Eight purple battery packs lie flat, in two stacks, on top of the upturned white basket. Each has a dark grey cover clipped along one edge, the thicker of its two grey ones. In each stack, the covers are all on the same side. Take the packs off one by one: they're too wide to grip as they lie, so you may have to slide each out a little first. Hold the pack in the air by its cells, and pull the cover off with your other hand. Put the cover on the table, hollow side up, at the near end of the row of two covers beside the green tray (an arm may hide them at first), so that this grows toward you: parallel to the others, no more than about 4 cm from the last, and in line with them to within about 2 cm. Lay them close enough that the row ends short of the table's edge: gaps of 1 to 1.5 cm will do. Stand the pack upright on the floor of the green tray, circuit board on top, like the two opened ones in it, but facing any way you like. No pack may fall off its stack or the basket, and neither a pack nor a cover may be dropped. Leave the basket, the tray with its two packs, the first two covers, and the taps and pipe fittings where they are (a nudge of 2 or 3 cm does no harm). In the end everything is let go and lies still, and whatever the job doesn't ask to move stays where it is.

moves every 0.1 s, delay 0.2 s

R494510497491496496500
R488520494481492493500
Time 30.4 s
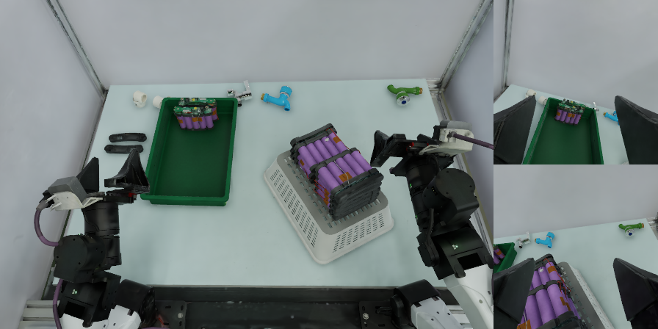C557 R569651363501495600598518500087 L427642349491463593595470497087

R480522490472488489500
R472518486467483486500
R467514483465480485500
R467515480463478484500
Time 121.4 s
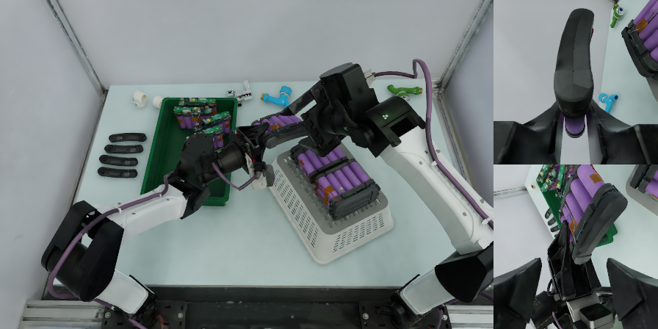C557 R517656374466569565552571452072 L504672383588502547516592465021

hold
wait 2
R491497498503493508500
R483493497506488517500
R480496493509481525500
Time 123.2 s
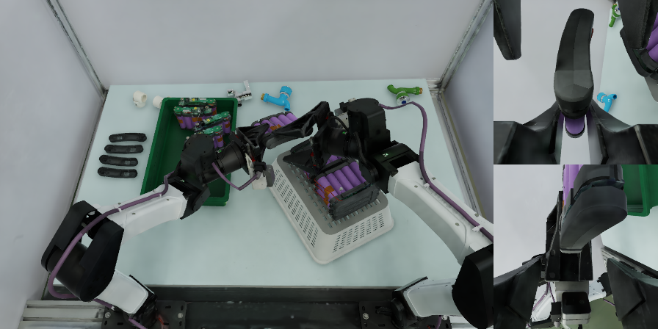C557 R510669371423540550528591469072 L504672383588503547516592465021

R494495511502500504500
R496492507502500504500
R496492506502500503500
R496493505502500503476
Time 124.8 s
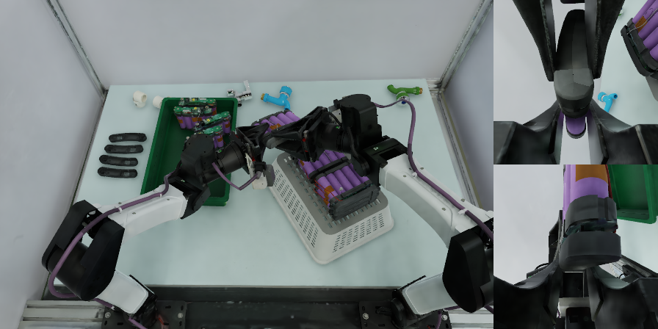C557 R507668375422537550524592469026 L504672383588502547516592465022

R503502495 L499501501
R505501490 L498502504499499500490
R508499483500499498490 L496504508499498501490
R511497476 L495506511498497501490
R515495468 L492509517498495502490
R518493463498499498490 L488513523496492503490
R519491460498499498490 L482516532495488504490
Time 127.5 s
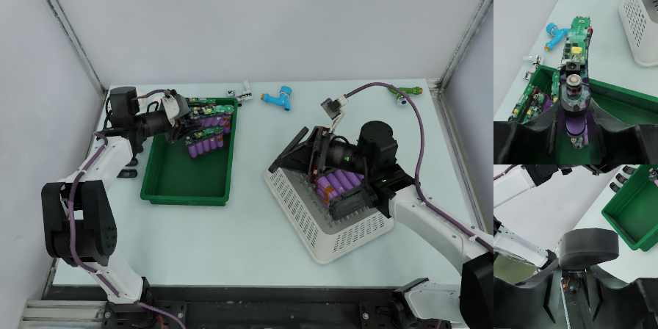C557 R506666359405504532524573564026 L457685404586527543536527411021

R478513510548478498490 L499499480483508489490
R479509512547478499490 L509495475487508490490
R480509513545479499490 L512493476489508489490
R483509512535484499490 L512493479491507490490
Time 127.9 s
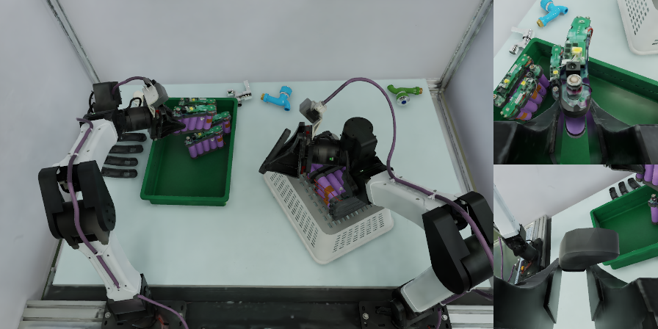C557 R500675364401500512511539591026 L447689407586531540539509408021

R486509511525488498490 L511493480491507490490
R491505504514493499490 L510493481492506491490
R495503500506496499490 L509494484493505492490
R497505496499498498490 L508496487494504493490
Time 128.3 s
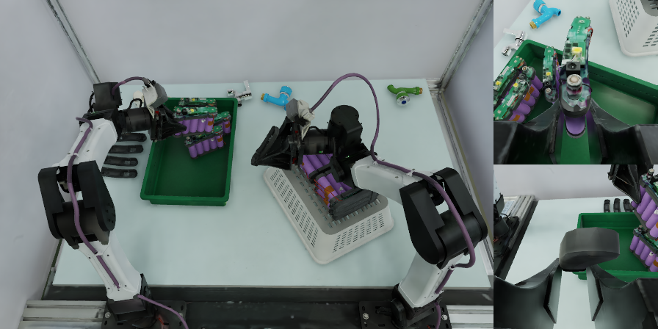C557 R496677370400499496496504600026 L448689405588529537537505407021

R497506496496498498490 L505498490495503495490
R497506496495499498490 L503499493496502497490
R497505497494499498490 L502500496497501499490
R498505497494500498490
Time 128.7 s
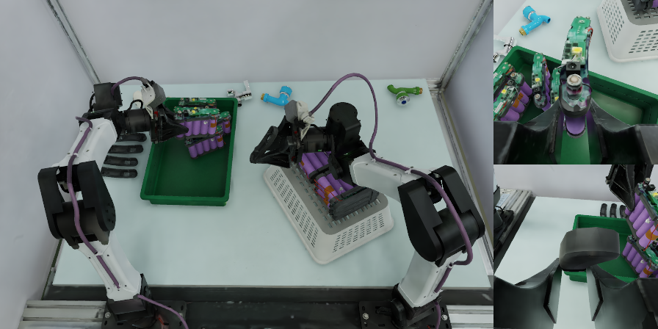C557 R495676370400499494494496600026 L450688402591526532533500406021

R499504498495500498490
R500503500496501499490 L499501501
L499502501
L499502501
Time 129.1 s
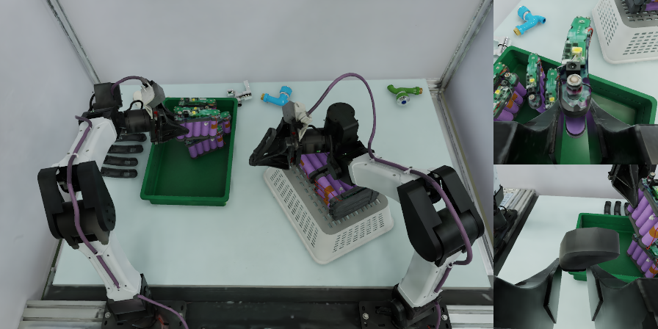C557 R495678369400501493493500600026 L451687401592525531533497406021

L499501501
L499501501
hold
hold
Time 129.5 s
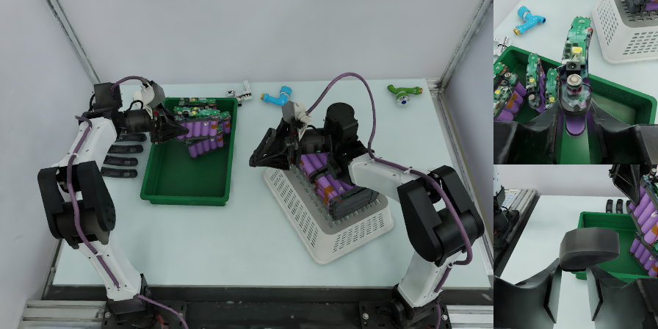C557 R495678369400501493493502600026 L451687401592525531533497406021

L499501501
hold
hold
hold
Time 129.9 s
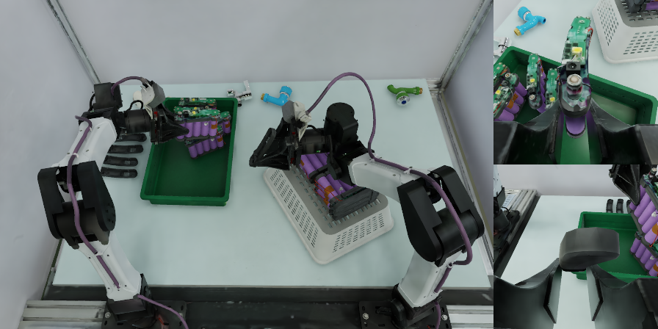C557 R495678369400501493493502600026 L451687401592525531532498405021

L500502501
L500502501
hold
hold
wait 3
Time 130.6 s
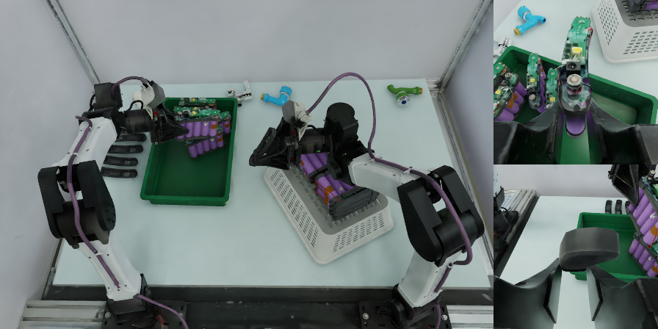C557 R495678369400500493493502600026 L451687401592526531532498405021

L497506505503496500490
L496512510507492501490
L496530507506493501490
L497543500503494501490
L496544501503496501490
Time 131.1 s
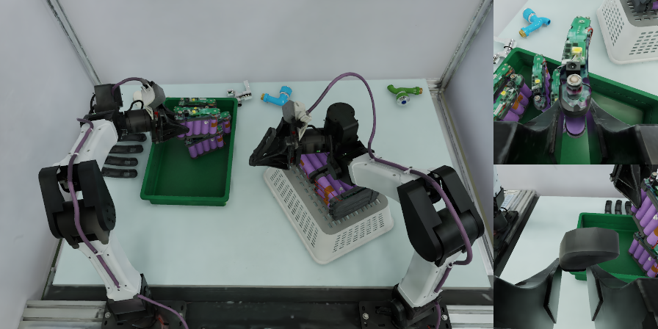C557 R495678369400500493493501600026 L450690403591524533534500406021

L496547503503497501490
L496552503501497501490
L496557501
L496549498498498501490
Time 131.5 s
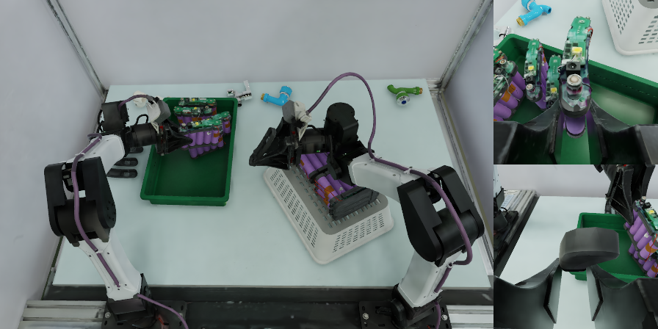C557 R495678369400500493493501600026 L451702403591523535536502407021

L496538498498498501490
L496529498
L496526497
L496528496
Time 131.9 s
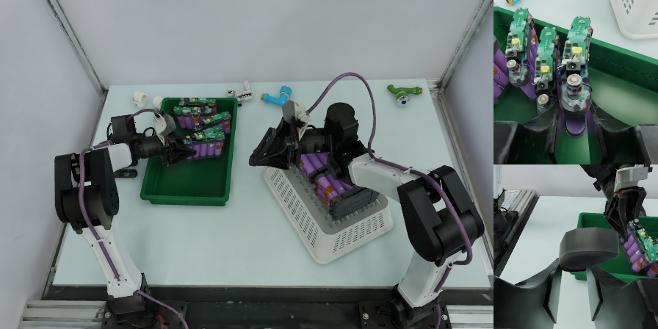C557 R495678369400500493493501600026 L451715403591524535536499407021

L496531495
L496526493498498501490
L496519492498498501490
L496515492497497502514
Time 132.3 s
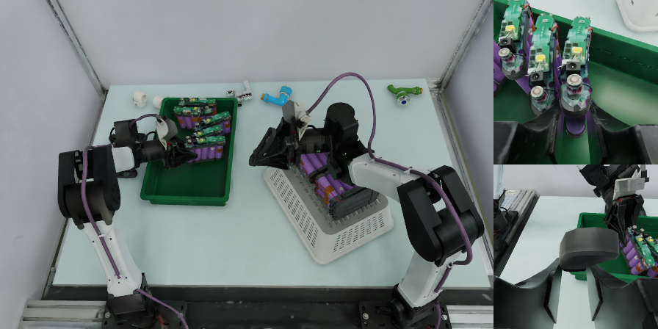C557 R495678369400500493493501600026 L451720404591523535536500407021

L496514492496497502510
L496514492496497501509
L496515491495497502500
L490509483492497501500
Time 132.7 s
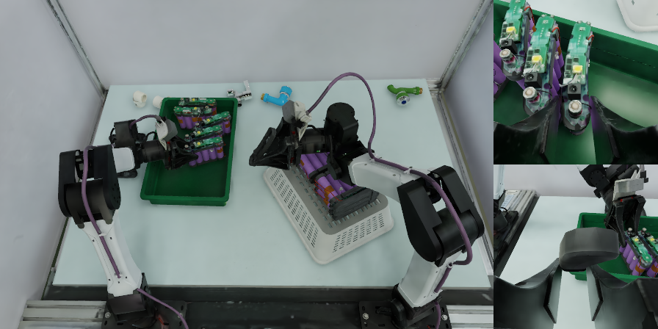C557 R495678369400500493493501600026 L451720404591522535535501406031

L485504475489498501500
L480486472488498500500
L477466472489497501500
L485442477492498500540
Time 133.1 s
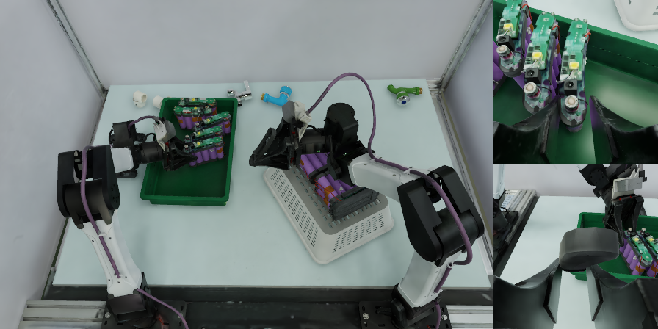C557 R495678369400501493493502600026 L449720402591523534535499406031

L494429480493499500540
L515434477494500499538
L531445473493501499511
L547459466490501498507
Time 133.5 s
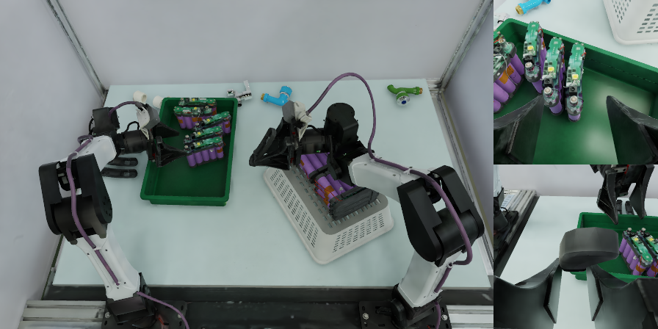C557 R495678369400501493493502600026 L444700401591522536536501407070

L557466464488502497500
L558473464486501497500
L553475469486498497500
L550476473486496497500
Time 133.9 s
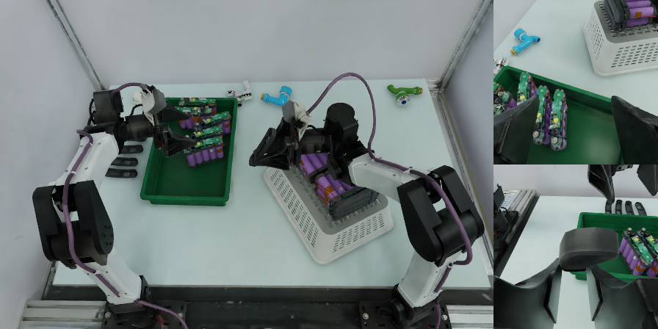C557 R495678369400501493493502600026 L458678392594518529529503404079

L550476475486494497500
L550475476487495497500
L550475477487495497500
L542480483489495497500
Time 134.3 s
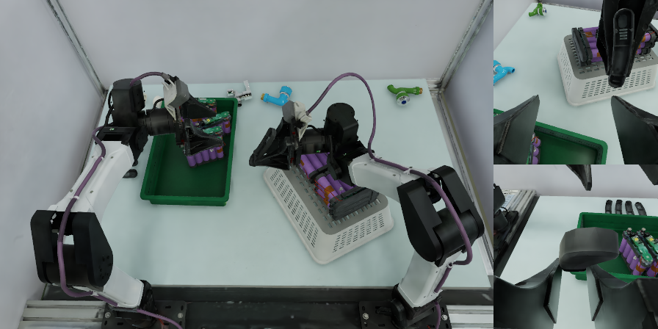C557 R495678369400501493493502600026 L477664381597513520521498402079

L535482489491494498500
L526491502496492499500
L521500510498490500500
L519510514499489500500
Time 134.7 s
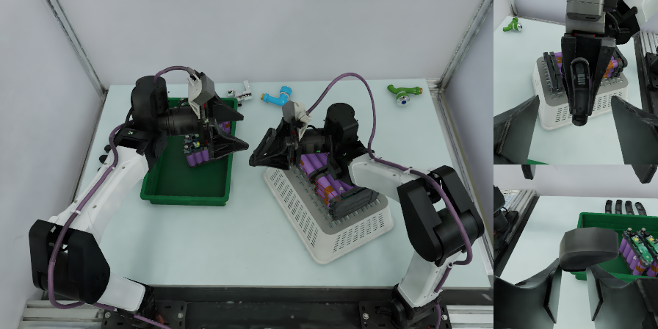C557 R495678369400501493493502600026 L492655372599511513514491401079

L519516516498489501500
L521523516497490501500
L521530516494491502500
L515534510491494503500
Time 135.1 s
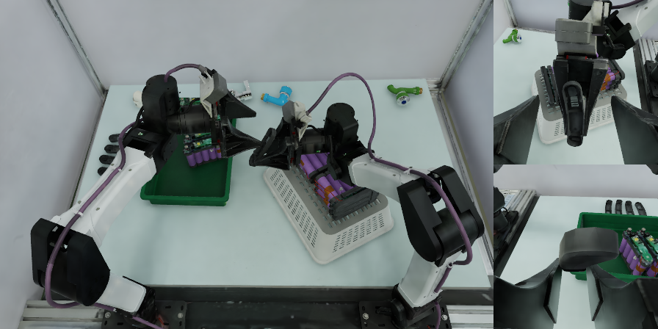C557 R495678369400501493493502600026 L498652371599508513513495401079

L508536502489497504500
L502532502489497504500
L500530503490496504500
L500530504491495504500
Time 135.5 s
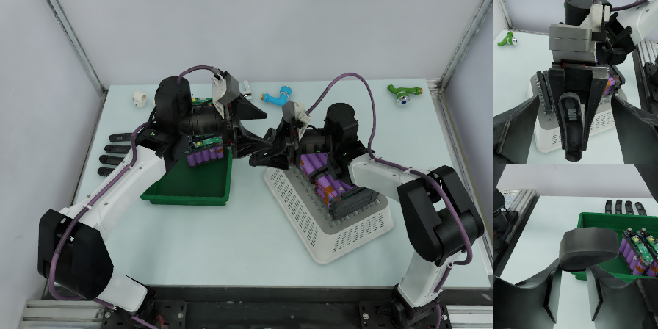C557 R495678369400501493493502600026 L503654371599507510511494401079

L500530505491494504500
L500530506491494504500
L500530506491494504500
L500526506492494504500
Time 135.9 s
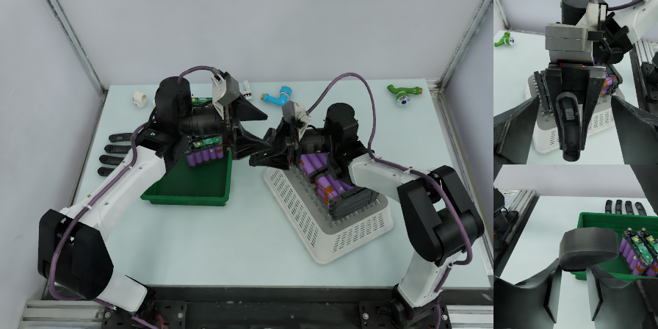C557 R495678369400501493493502600026 L503654370599508509510493401079

L500517507495495503500
L500509506498496502500
L499503504499497501500
L499501501
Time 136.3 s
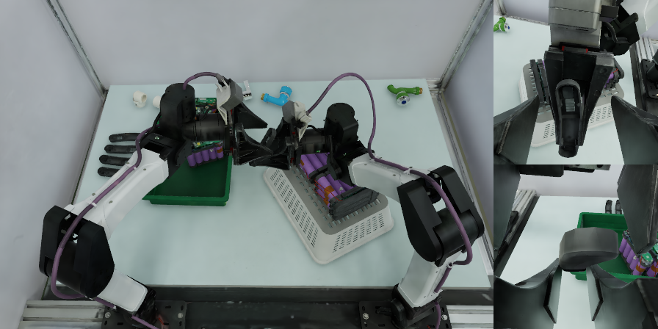C557 R495678369400501493493502600026 L503661371599511512513487402079

hold
hold
hold
L500499498
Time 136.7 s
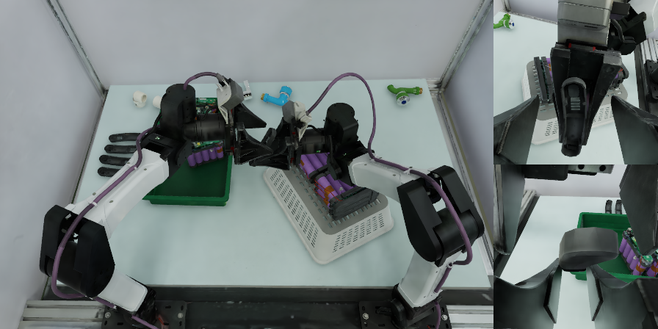C557 R495678369400501493493502600026 L503662372598512514516486402079

L500499499
L500498499
L500498499
L500498499
L500498499
L500498499
L500498499
L500498499
L500498499
L500498499
L500498499501501500460
L500498499500501500460
L500498499500501500460
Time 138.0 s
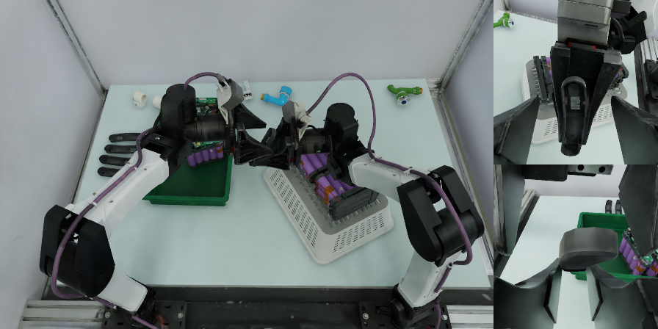C557 R495678369400501493493502600026 L503662372598512514516486402074

L500498500501500500460
L500498500501500500463
L501497499501501499476
L501497499501501499476
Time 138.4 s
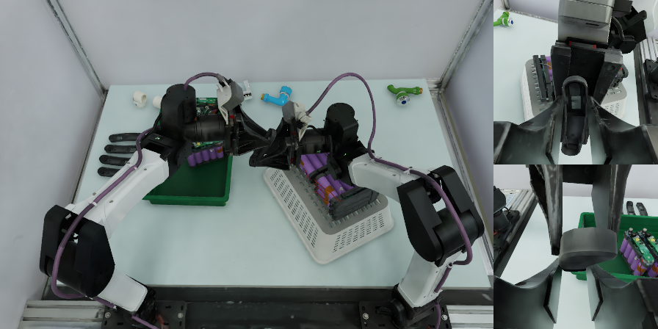C557 R495678369400501492492502600026 L503662372598513514516485402025

L501497499501501499476
R500500501500500500517 L501497499
R500500501500500500517 L501498499
R500500501500500500517 L501498500
L500498501
L500499502
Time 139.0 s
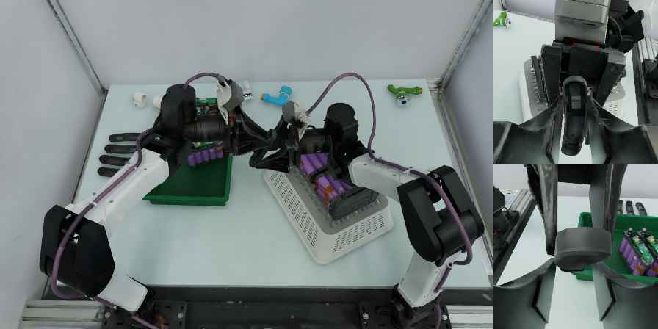C557 R495678369400501493493502600041 L503662371598512512514485402024

L500499502
L500500502
R513503500498500499500 L484504497498500503490
R527506500496500497500 L469509491496502505490
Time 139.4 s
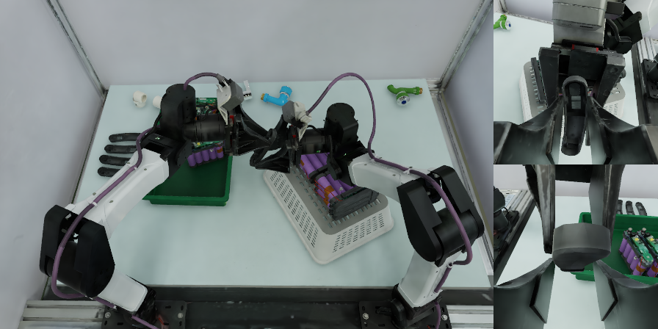C557 R495678369400501493493502600042 L503661371599511512514486402024

R548511494489512488500 L444521487495504513490
R565513488483524480500 L423530485495506520490
R572500478485533475500 L413533487498507525490
R572490474488537473500 L411531487500509527490
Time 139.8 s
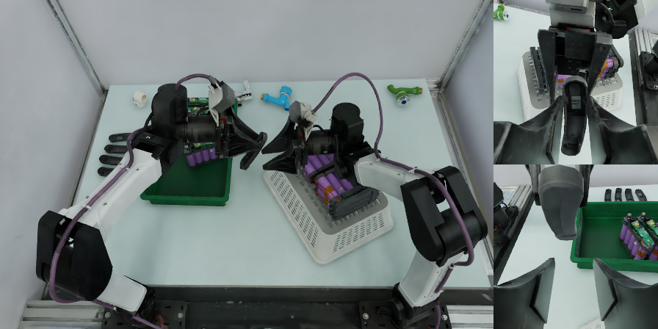C557 R502682370400506499499510599042 L495664370598517511514485402024

R571496475488540472488 L407537492501511530490
R573507477484541471488 L398542497502510532490
R574512479483543471491 L388544505504510535490
R576508480485543471500 L382544510508509537490
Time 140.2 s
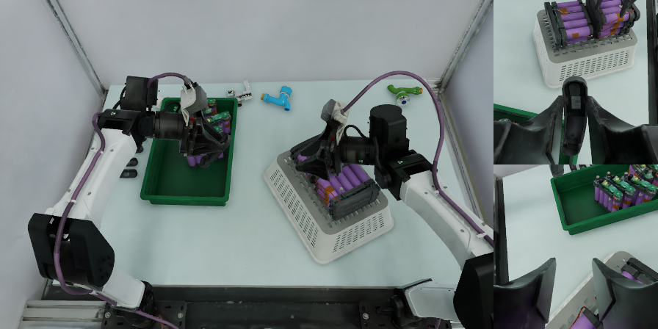C557 R524674362412530536541513590031 L472669374592538512515493401024

R574501480488541473500 L384543506506510538490
R572496480490540475500 L393543500503511536490
R557492485494532481500 L406544496501511534490
R542490489496525487500 L412545498500509533490
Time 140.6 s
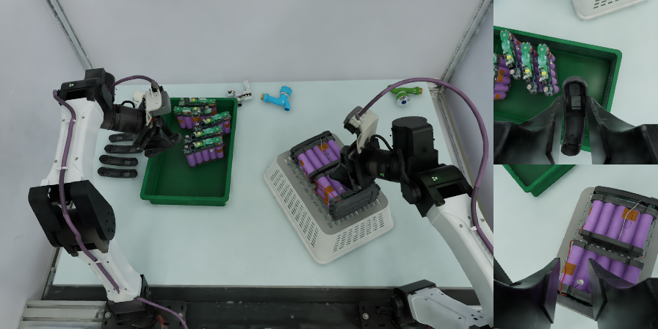C557 R543675357441555559574508566031 L438680384574564518516510402024

R525491494499516493500 L418554503502507533490
R514491497500509497500 L420562509504504534490
R507490499502505499500 L432574508503504532490
R503487501503503501500 L442582505501503530490
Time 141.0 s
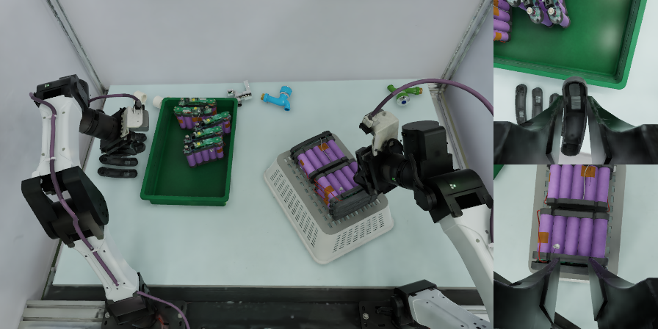C557 R553675354460564565586501551031 L417690387556581519508518402024

R501486502504502501500 L460575498496503521490
R501485502505501502500 L473567491491503512490
R500487502505501502500 L483556489487502504490
R499491501503500502500 L491554484483501499490
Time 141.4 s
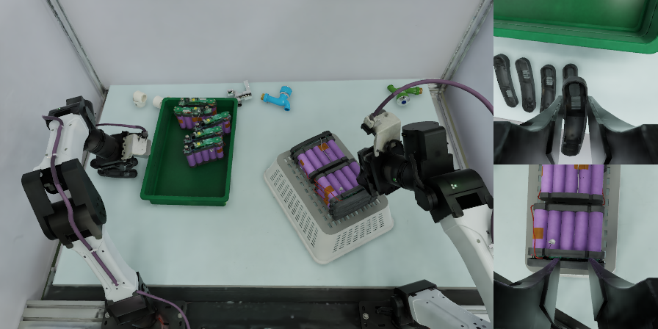C557 R554675353463566566587500549031 L404712388536592518501519402024

R498494501 L495540482485501498490
R498497502 L496524482489501498490
R498500502 L496510484493501499490
R498501502 L496505485494501500490
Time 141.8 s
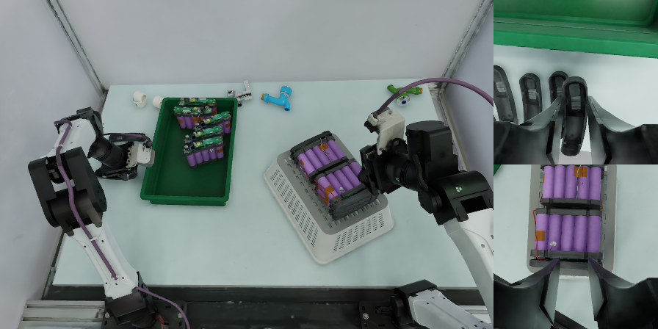C557 R554672353463563568588500548031 L402726388535593510500511401024

R498501502 L496505484494501500490
R498501502 L497505484493501500490
R499501501 L498505484493500499490
L499505485494500499490
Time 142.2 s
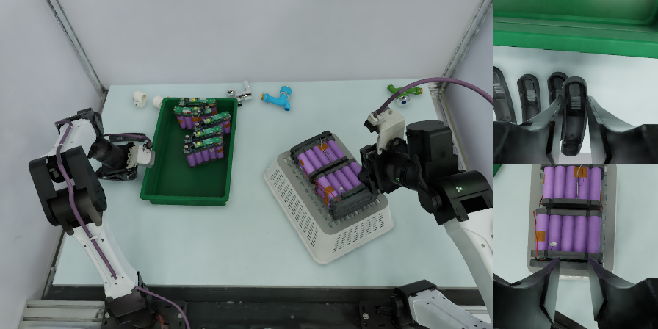C557 R554672353462563568587500548031 L402726388534593510500511401024

L501504489495500499490
L502504493496500499490
L502503496
L502503498
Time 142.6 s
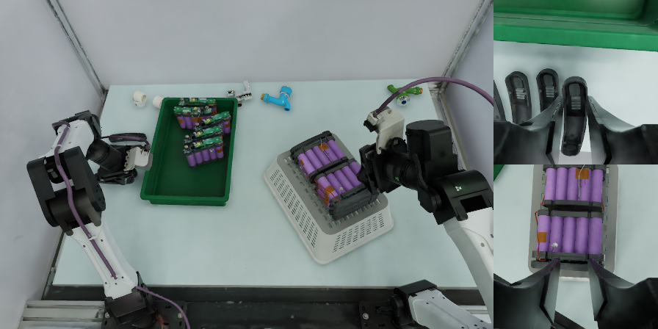C557 R554672354461563568587501549031 L401726385535594506500507400024

L501502500
hold
hold
hold
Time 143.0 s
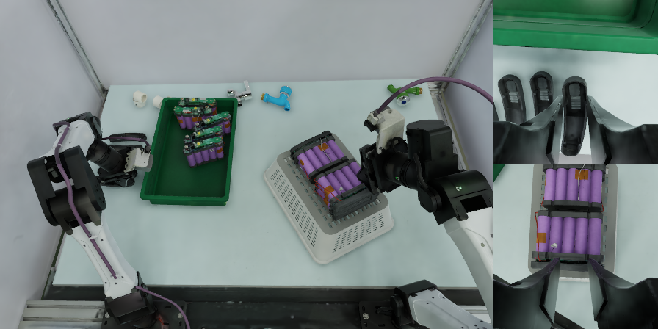C557 R554672354461563568587501549031 L401727384535594504500504400024

hold
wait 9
R508509507495498496470 L498505501
R515517513490496493470 L495509501498499499490
R528529528483496489479 L496513501497499499490
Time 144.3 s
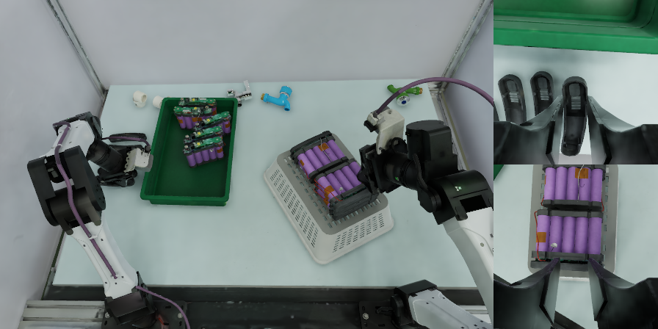C557 R554672354462563568587501549026 L401727384535594504500504400024

R535534537478495486500 L496515500496499498490
R527536535483496488500 L496511502
R517535526489497491500 L495507504499499499490
R501528507497497495500 L495502505
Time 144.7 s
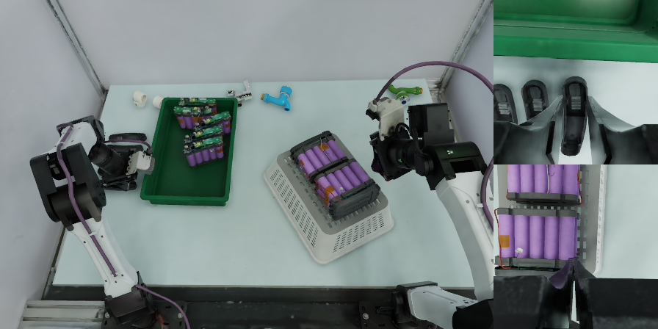C557 R563682364469577556588501547000 L401732383537593500500500400024

R495525501500499498500 L494502505
R489522495499499498500 L495501505
R484511491499500498500 L495501504
R480499493 L495501504500499500514
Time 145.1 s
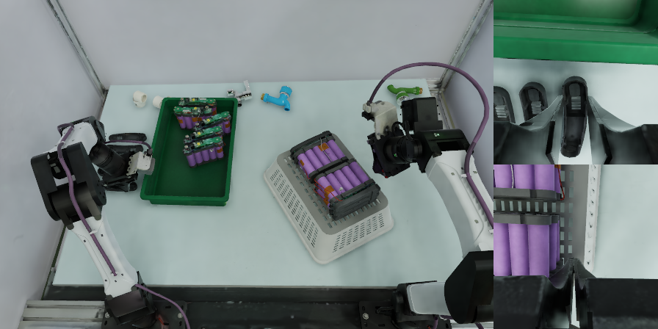C557 R565695367472583548588501548000 L401733384537593499500499400025

R480495493 L495501503500499500512
R481496492 L496496501501499500511
R480498491 L497487499503499501500
R479500489 L499476498505499502500
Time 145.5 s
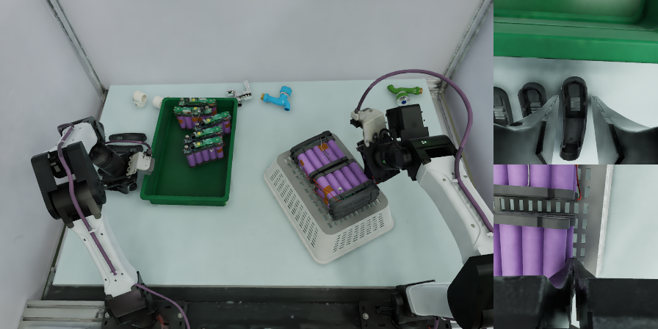C557 R560695366472583549587499550000 L401734384537593498500498400036

R478500488 L501467497507500503500
R483500490499500501500 L503454495506500502500
R488500491 L505445492505500500500
R493500493 L519434491510502497531
